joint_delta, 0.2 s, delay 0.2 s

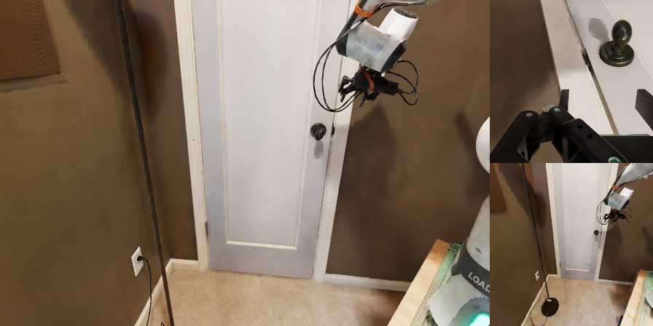R joints -21 17 -23 -116 41 164 -22, 511 -506 1039, 49 -32 -81, 76 61 22, 65. Camera 56 484 1231, 66 -63 -40, -69 -73 0

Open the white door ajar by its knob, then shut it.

R456560572540601498431499
